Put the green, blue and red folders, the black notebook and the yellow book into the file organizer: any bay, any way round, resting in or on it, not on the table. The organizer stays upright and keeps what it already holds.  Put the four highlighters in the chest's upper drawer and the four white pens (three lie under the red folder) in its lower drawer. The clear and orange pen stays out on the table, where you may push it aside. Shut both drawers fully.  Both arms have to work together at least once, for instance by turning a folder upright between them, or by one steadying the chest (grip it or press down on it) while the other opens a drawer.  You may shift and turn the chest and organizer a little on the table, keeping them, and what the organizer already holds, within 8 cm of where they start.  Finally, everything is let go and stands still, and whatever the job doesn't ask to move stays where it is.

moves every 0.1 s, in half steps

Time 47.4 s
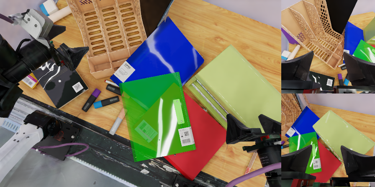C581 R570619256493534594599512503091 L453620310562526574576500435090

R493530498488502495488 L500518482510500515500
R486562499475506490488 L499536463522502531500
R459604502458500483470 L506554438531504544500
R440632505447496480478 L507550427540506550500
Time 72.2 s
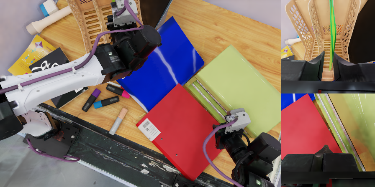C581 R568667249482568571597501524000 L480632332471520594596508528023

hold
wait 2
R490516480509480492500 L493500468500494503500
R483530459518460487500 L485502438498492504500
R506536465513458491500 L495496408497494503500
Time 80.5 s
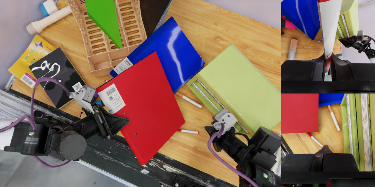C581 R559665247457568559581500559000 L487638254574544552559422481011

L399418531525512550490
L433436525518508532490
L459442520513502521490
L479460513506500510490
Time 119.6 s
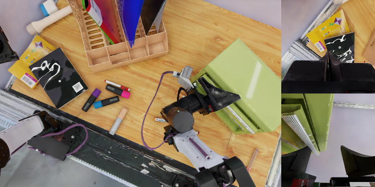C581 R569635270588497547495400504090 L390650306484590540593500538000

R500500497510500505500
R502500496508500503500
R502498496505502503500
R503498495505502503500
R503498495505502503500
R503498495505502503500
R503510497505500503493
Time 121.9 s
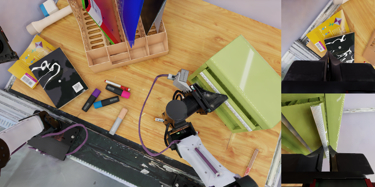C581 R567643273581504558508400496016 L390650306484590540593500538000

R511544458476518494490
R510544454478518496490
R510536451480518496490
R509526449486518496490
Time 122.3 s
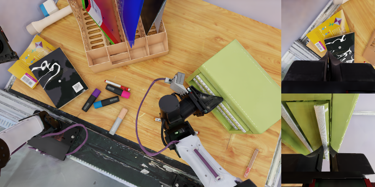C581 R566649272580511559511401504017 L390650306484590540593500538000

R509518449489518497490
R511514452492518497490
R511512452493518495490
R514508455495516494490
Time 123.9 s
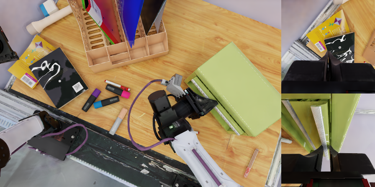C581 R562652269580522556520402508019 L390650306484590540593500538000

R519498473499510484490
R520498474499510484490
R520498474499510484490
R520498474497510484490
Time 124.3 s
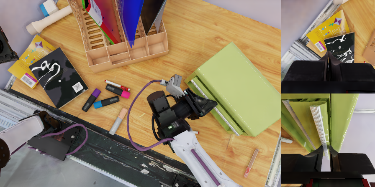C581 R562652269580520556520402506020 L390650306484590540593500538000

R518498476497508484490
R518498478492508485490
R520498480491506487490
R518498481491506487490
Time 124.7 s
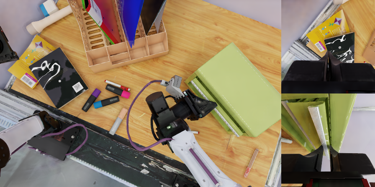C581 R562652267582518555519402504020 L390650306484590540593500538000

R516498485489504488490
R513500488489502491490
R510498494489502491490
R507498496489500494490
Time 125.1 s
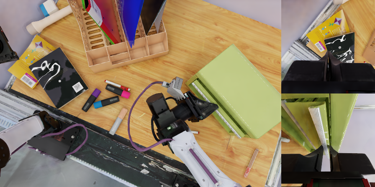C581 R563652266583516554517401503019 L390650306484590540593500538000

R507498499490500495490
R506498500490500495490
R503500500492500497490
R501498501493500498490
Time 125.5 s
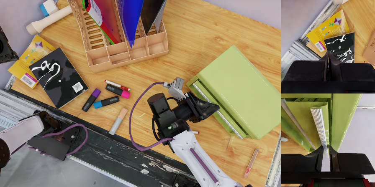C581 R564652265584515553514401506018 L390650306484590540593500538000

hold
R497498505
R495498507
R494498508
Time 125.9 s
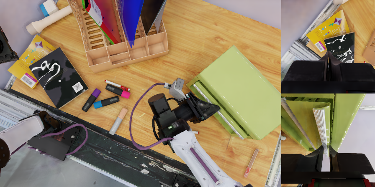C581 R565652265584515552513401508018 L390650306484590540593500538000

R494498508
R489502478500502506490
R483504445498508510490
R462500424494510514490
R443494406490510519490
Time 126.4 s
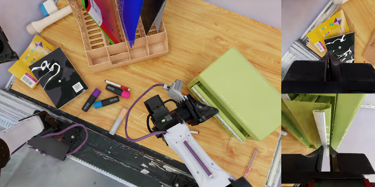C581 R562652261586518549514402510018 L390650306484590540593500538000

R429496411490506525490
R420498419488506532490
R427498439491502529490
R437498460497500524490
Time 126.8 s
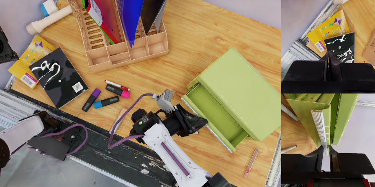C581 R553652252584527547522404516019 L390650306484590540593500538000

R456498478500500518490
R467498487502500514490
R472496493504500513490
R473496494504498513490
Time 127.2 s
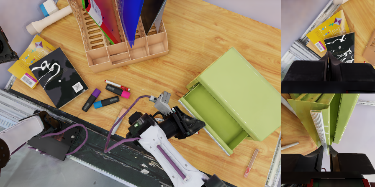C581 R551652251583529547524404516019 L390650306484590540593500538000

R473496494502498511490
R475496496504498510490
R476498497504498510490
R482498500505498509490
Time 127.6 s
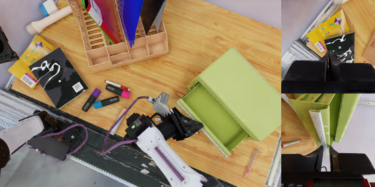C581 R549652250583532546527405517019 L390650306484590540593500538000

R488498505505498506490
R493498507507498505490
R495498507505498503490
R497498505505498503490
R497498505505498503490
R497498505505498503490
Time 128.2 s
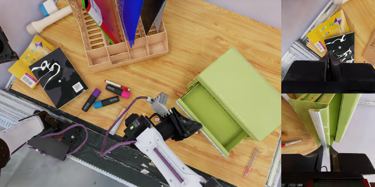C581 R549652249582533546528406517019 L390650306484590540593500538000

R497498505
R498498504
R498498504
R500498503
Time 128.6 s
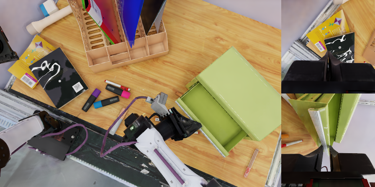C581 R548652250582533547529406517019 L390650306484590540593500538000

hold
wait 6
R501496499500500497514
R501496499498500494508
R483498478497502497510
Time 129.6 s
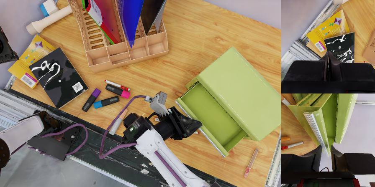C581 R547650251580533550532406510029 L390650306484590540593500538000

R470508449488508495500
R446516449488514511500
R435532454487524525500
R430544466489534542506
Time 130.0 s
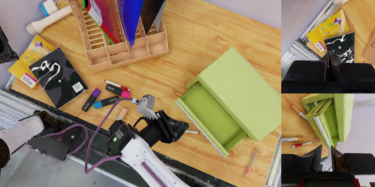C581 R534648251574538556546411499029 L390650306484590540593500538000

R428550473490538552506
R420556467490540555507
R409562464490540557500
R390572458491538559505
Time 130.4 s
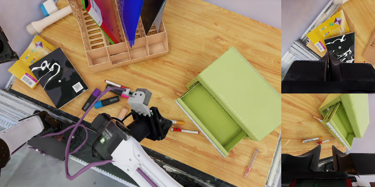C581 R519648253564555553573435480037 L390650306484590540593500538000

R379578455491538562500
R371582454492538563500
R365584454493536565500
R364584453492534560505
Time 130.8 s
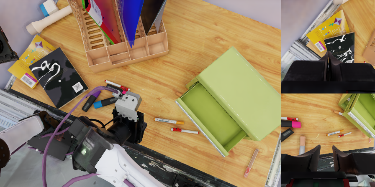C581 R498651251547570554588470463040 L390650306484590540593500538000

R365586451492530558505
R386582454489524545500
R409582458487520533500
R432578459482514522500
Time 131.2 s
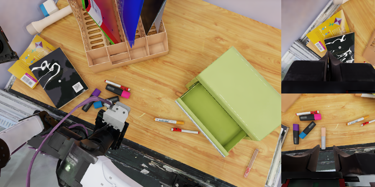C581 R479654248531576557589499454043 L390650306484590540593500538000

R446578460479510513500
R468574464477504504500
R486572467475502496500
R503568470472500490500
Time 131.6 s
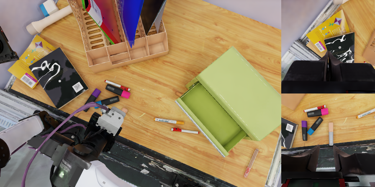C581 R473655247525577559586510450043 L390650306484590540593500538000

R510568472471498486500
R513568472471496483500
R513568472471496483500
R513564472473496484500
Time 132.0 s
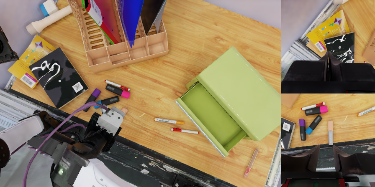C581 R472659246526579556586506450043 L390650306484590540593500538000

R511546477478496487500
R510526481483496493500
R511510485490498495500
R512504492493500495500
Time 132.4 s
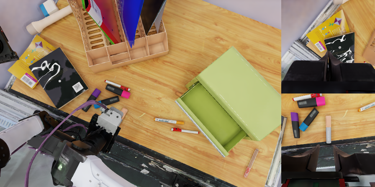C581 R472663243527582550587500451043 L390650306484590540593500538000

R510502496
R508502500
R505502503
R504502504
